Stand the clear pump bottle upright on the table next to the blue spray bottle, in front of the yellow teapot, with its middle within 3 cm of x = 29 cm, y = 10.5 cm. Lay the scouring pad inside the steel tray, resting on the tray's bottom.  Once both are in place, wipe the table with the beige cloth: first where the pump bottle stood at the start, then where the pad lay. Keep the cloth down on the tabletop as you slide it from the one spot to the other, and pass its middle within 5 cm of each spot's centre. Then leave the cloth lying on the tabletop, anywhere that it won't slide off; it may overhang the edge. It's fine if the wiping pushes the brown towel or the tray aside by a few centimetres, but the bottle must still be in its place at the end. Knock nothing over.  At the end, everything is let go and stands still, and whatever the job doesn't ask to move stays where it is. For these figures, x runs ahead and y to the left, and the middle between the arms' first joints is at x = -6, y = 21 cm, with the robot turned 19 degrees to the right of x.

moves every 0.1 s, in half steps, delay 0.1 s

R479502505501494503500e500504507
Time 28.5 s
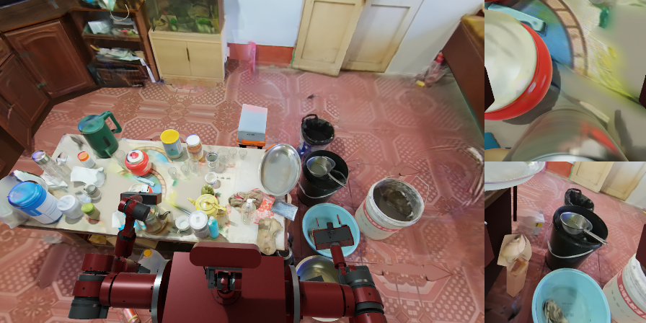C557 R604806377503538593596472508091e621802238 L392805402502583556600501496092e379808318

R419508515500482510500e504510522 L507502497
R348508523504466519500e505522545 L507502497
R295502521505452525500e507526563
R271498507505444528500e511528578
R277496489503444527500e512524584
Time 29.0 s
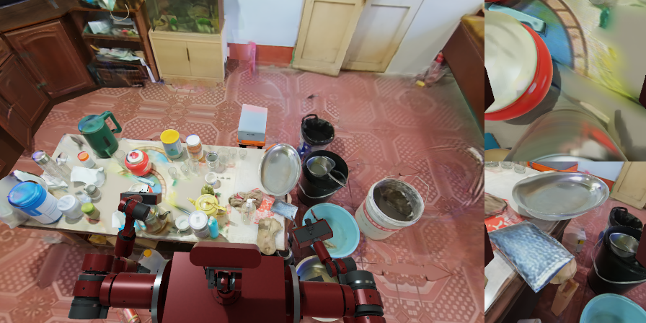C557 R562806381466531589591488540091e622806248 L392805402502583556600501496092e379808318

R299498470501448523500e514520582
R330500460500454517500e514514578
R380506463498466510500e512508560
R432506475498480506500e508504537
R478506490499494502500e505500511
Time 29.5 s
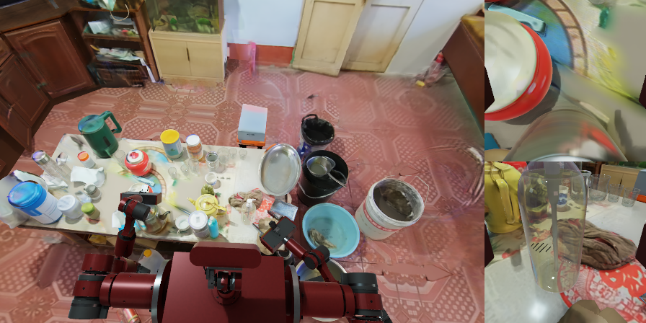C557 R523805374432523570572500570091e624810265 L392805402502583556600501496092e379808318

R496506495
R501506496
R501506496
R501506496
R501506496
R499504497
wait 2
R493504507
R484508516
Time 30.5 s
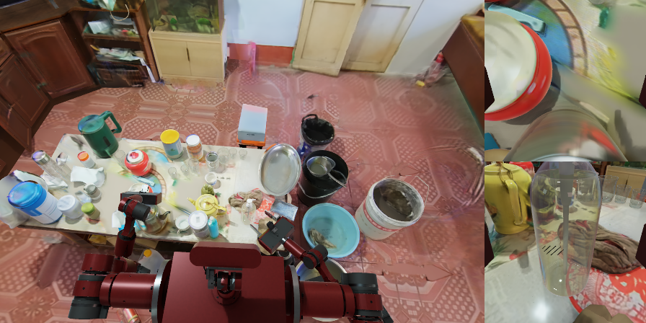C557 R522807374432524570572500570091e623810268 L392805402502583556600501496092e379808318

R482508519
R482506519
R479508520
R481508516
R484506516
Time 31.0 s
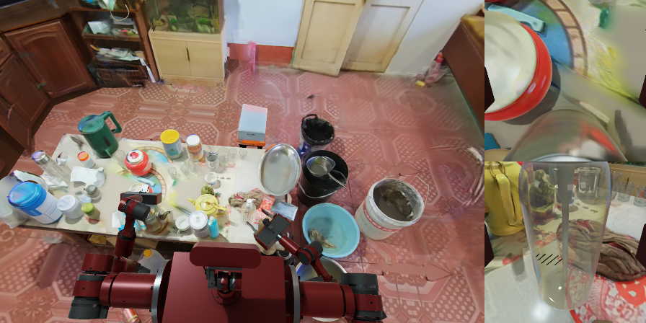C557 R517809379432524569572500570091e620812271 L392805402502583556600501496092e379808318

R489502509
R489502509
R488506511
R489506512
R489504509
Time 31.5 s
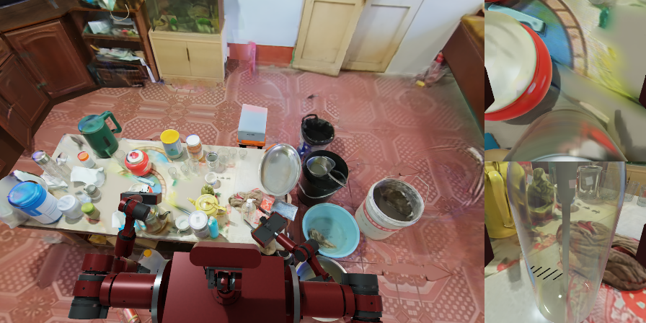C557 R514811382432524569572500570091e616813275 L392805402502583556600501496092e379808318

R489502509
R492502509
R492502509
R493504507
R494502505
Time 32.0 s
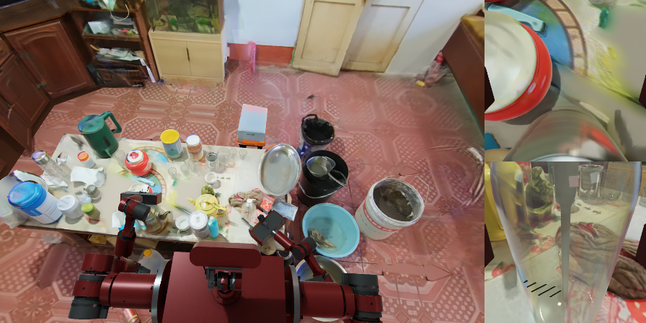C557 R512812384432524569572500570091e614814277 L392805402502583556600501496092e379808318

R494502505
R492502504
R495502504
R495502504
R495500504
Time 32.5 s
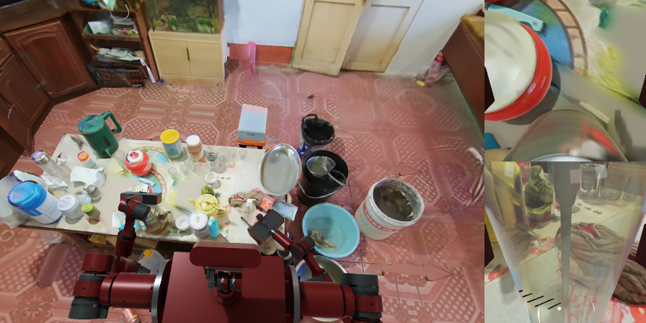C557 R511812385432524569572500570091e613814278 L392805402502583556600501496092e379808318

R495500504
R494502505
R494502505
R495502504499500502500
R497502505
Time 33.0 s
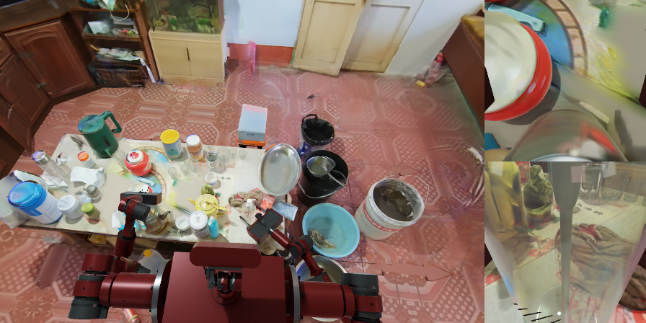C557 R510813386432524570572500570091e612814279 L392805402502583556600501496092e379808318

R495502504
R496500502
hold
hold
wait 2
R500500500500500500460
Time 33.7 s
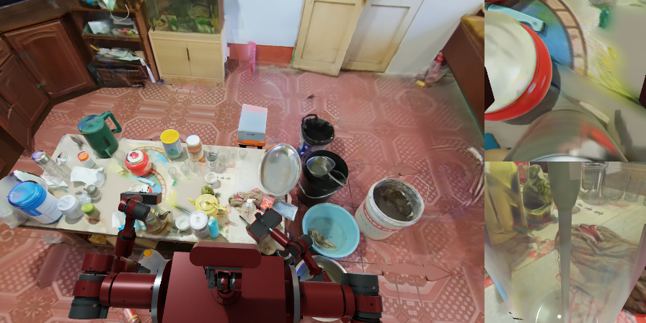C557 R510813387432524569572501570091e612814279 L392805402502583556600501496092e379808318

R500500500502500501460
R498500499500500500481
R500500500500500500481
R500500500500500500481
R491490496
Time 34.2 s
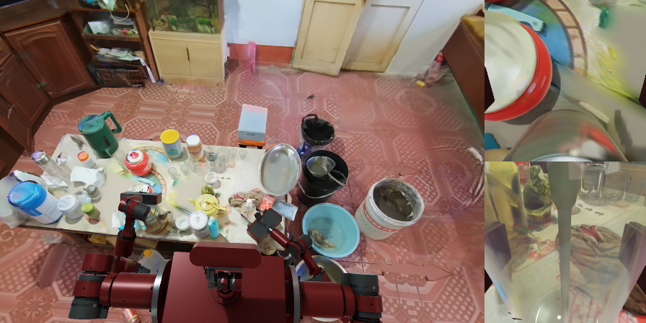C557 R509813387432524569572500570069e611814280 L392805402502583556600501496092e379808318

R481480489500496500490
R469470481500492500490
R464462478502492501490
R466476479502494501490
R474496485500496500490
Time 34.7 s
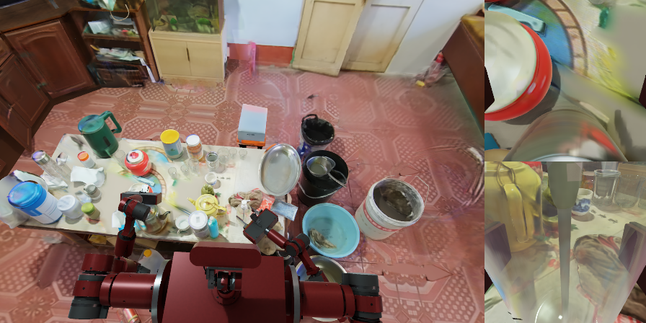C557 R502808382429524566568500574069e608815280 L392805402502583556600501496092e379808318

R474502485500496500490
R474502485500496500490
R482500487
R482502487500496500490
R479504488
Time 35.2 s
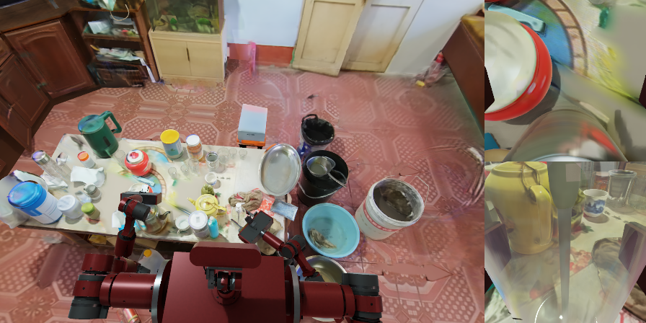C557 R497809378427525563565500576069e605815280 L392805402502583556600501496092e379808318

R479502488501496503490
R481502489
R482502490500496500490
R488500492
R490500493
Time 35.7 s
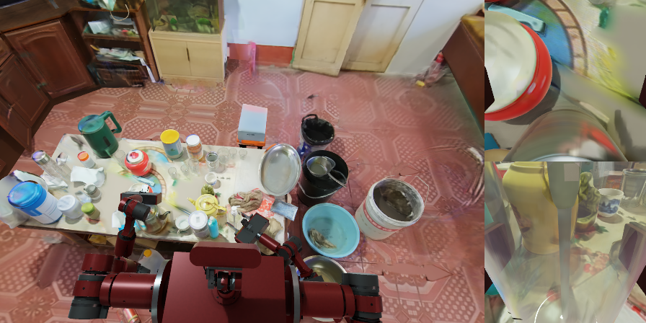C557 R492810375425525561563501578069e603816280 L392805402502583556600501496092e379808318

R487502494
R487502494500498500490
R490502493
R492502494
R491500496502498501490
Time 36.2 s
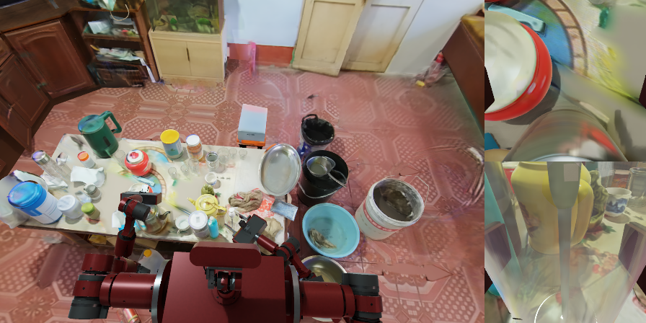C557 R489811374424525560562501578069e602816280 L392805402502583556600501496092e379808318

R492500497
R495500497
R497502498
R497504498
R497504498
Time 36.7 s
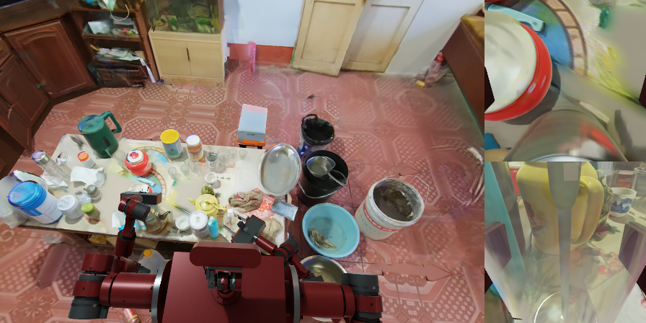C557 R488812373423525560561500579069e602816279 L392805402502583556600501496092e379808318

R497504498
R495504497
R494502498
hold
R498500499
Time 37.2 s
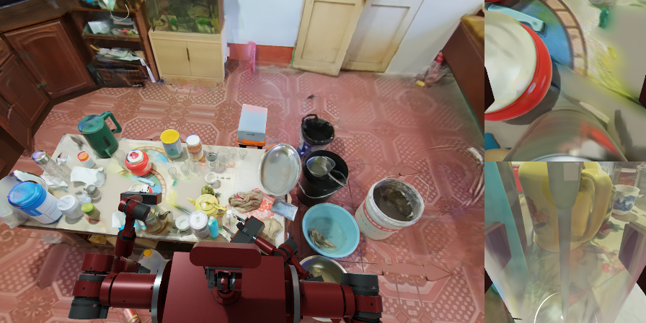C557 R487813372423524560561500579069e601816279 L392805402502583556600501496092e379808318

R498504499
R497504498
R497504498
R498504499
hold
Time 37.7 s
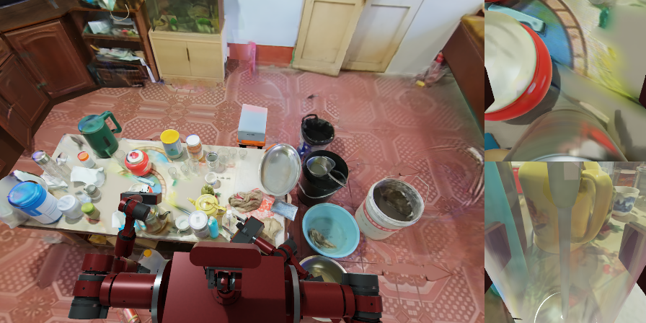C557 R487813373423523560562500579069e601816279 L392805402502583556600501496092e379808318

hold
hold
hold
R498500499500498500524
R498500499500498500524
R500500500500500500509
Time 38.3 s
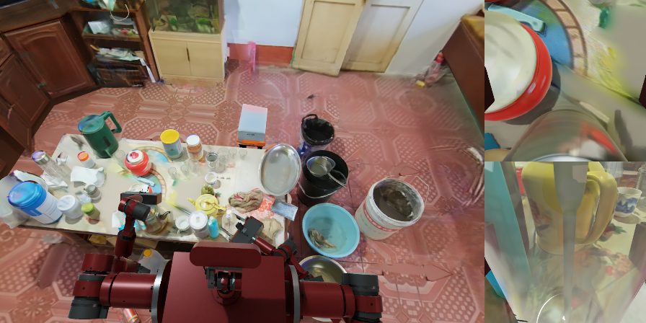C557 R486813372423523559561501579092e602816278 L392805402502583556600501496092e379808318

hold
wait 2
R526478479
R553456459
R569446453498500496500
R577440456495500494500
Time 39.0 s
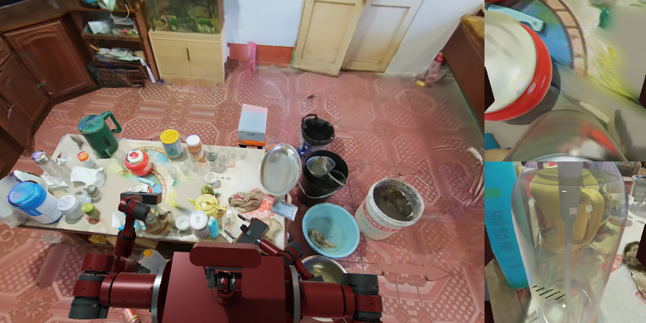C557 R495804366423524559561500579092e606815278 L392805402502583556600501496092e379808318

R572448484487496484500
R569456509481494472500
R569450523482494470500
R567450522480494469500
R567450522480494469500
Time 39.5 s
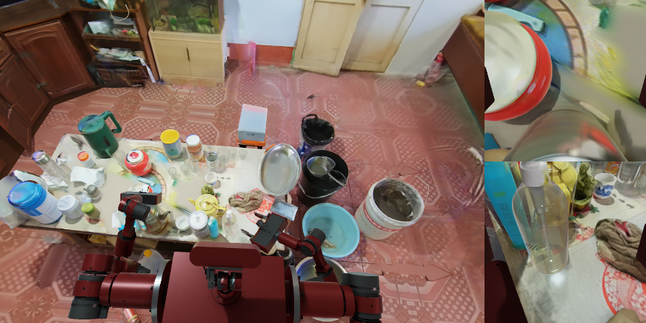C557 R516792366431554547557501582092e609811297 L392805402502583556600501496092e379808318

R566448521482494470500
R535468512491496484500
R507486507
hold
hold
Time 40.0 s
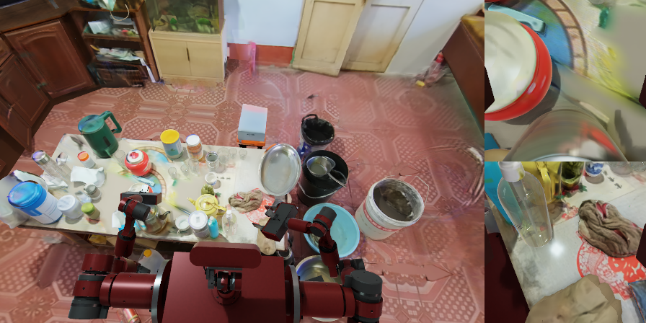C557 R523786369436564542555500584092e608804321 L392805402502583556600501496092e379808318

hold
R504508508498498496500e502496508
R521530529496496485500e511488522
R546556556492492473500e525476537
R569572572486490464500e536466549
R590576581483488461500e542458556
R607574584478488461500e545452558
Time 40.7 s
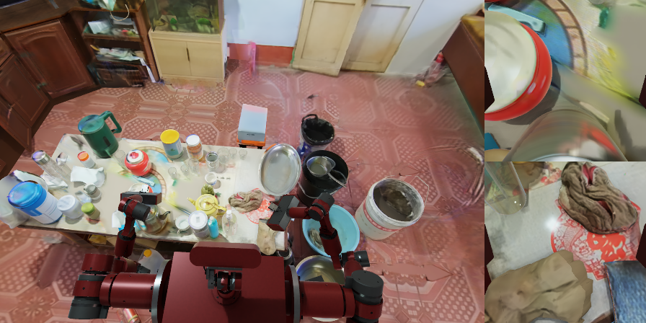C557 R536801383451582530546495588092e613798328 L392805402502583556600501496092e379808318

R614562574478490465500e544450552
R609546561479492471500e540454545
R591532544483494479500e530462533
R558516525489496488500e520476521
R522504510496500495500e509490508
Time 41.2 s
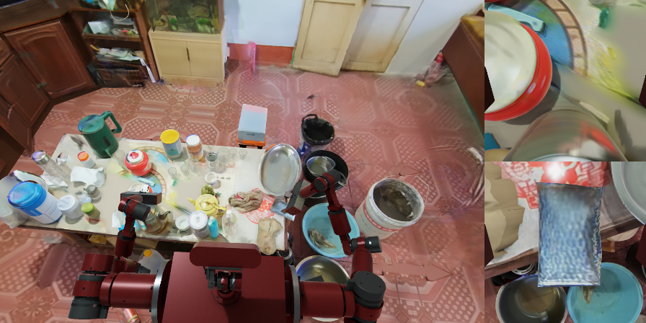C557 R561812397470595512539500592092e621789338 L392805402502583556600501496092e379808318

hold
hold
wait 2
R500512500
R498524499
R498530499
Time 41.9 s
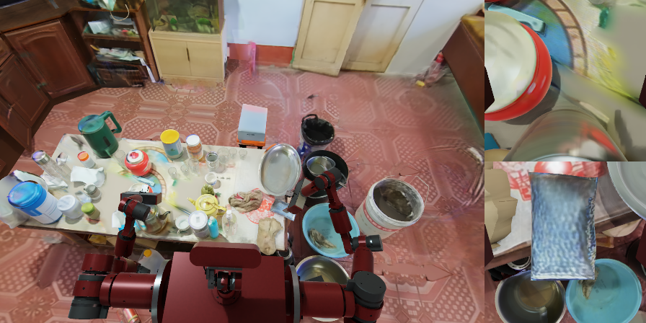C557 R561814397471595512539500592092e622788338 L392805402502583556600501496092e379808318

R498530499
R498528499
R497528498
R498524499
R500518500
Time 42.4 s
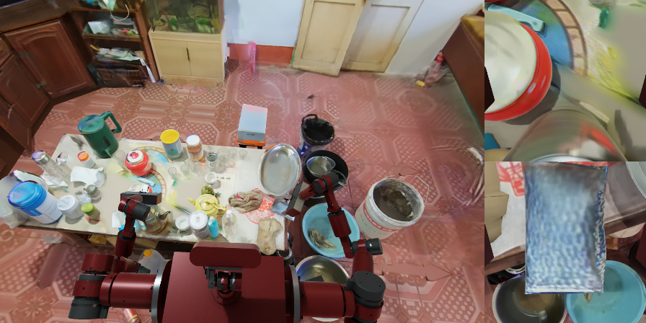C557 R560822397471595512539500592092e622791335 L392805402502583556600501496092e379808318

R497516501
R494516501
R494518501
R496516502
R497514501
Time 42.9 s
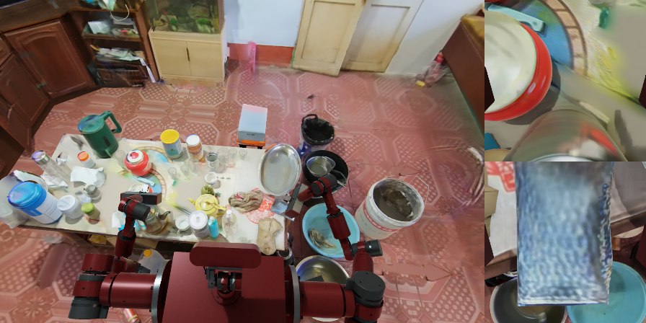C557 R560826398471595512539500592092e622793333 L392805402502583556600501496092e379808318

R497512501
R496510502
R496510502
R497510501
R496508499
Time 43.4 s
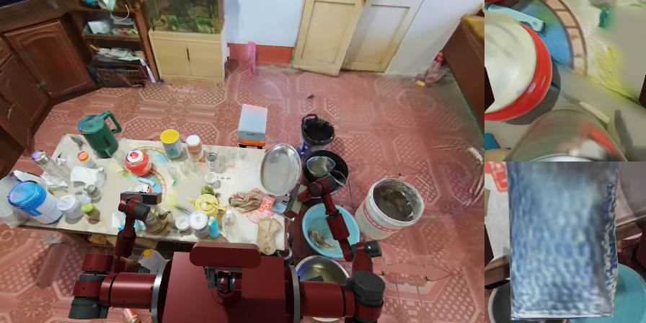C557 R559829398471595512540500592092e622793333 L392805402502583556600501496092e379808318

R497506501
R497506501
R497508501
R497508501
R497506501
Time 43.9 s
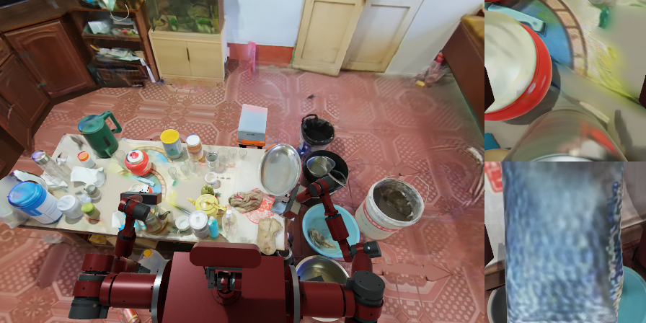C557 R558831398471595512540500592092e621794332 L392805402502583556600501496092e379808318

R497506501
R497506501
R497506501
R497506501
R497506501
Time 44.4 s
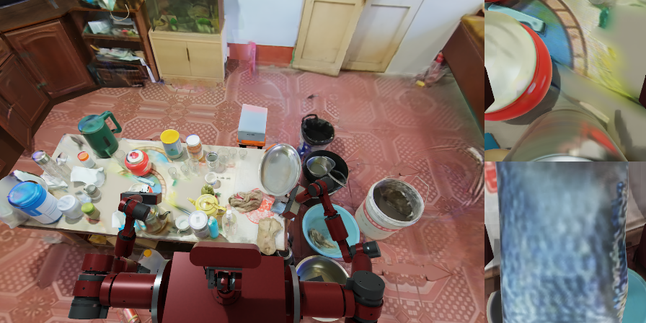C557 R558832398471595512540500592092e621794332 L392805402502583556600501496092e379808318

R497506501
hold
hold
hold
hold
R500500500500502500464
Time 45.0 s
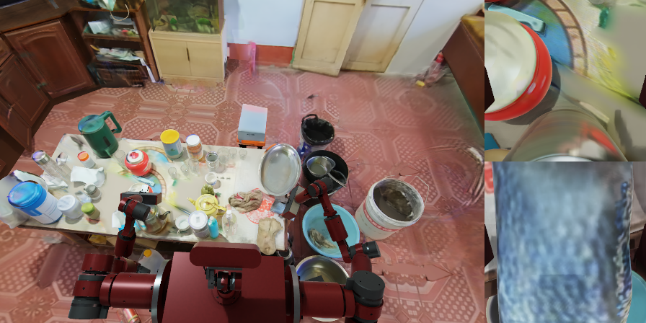C557 R558833398471595512540500592081e621794332 L392805402502583556600501496092e379808318

R500500500500502500464
R500500500500500500487
R500500500500500500490
R500500500500500500490
R500500500500500500490
R500482500
R500462500
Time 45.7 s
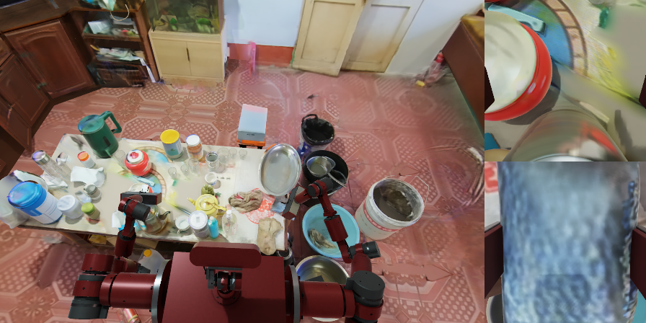C557 R558831398472595512540500592066e620793334 L392805402502583556600501496092e379808318

R500442507500504500490
R498430513500508500490
R495428535502516501490
R494432551502524501490
R497460532500516500490
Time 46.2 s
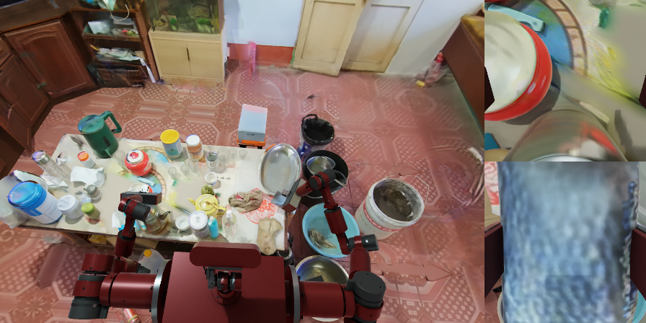C557 R557814405473595516551500586066e618789340 L392805402502583556600501496092e379808318

R500490507
hold
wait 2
R497502508500504500490e495498504
R492504533499516502490e486494513
R486508563498530503490e473486525
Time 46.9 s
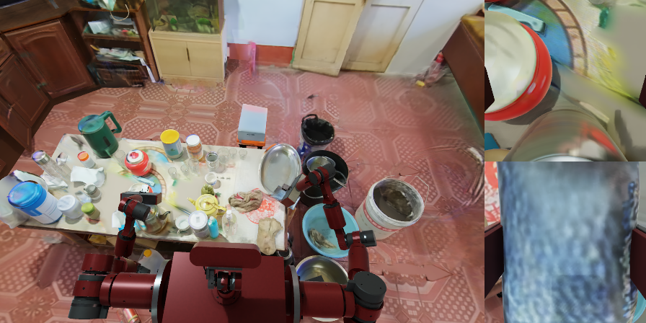C557 R556815411474595518560502580066e613785345 L392805402502583556600501496092e379808318

R481512584495542504490e460478533
R478516599495552504490e450472541
R482520604496556502490e444466542
R485522606498556499490e439462543
R488524601499556497490e437458542
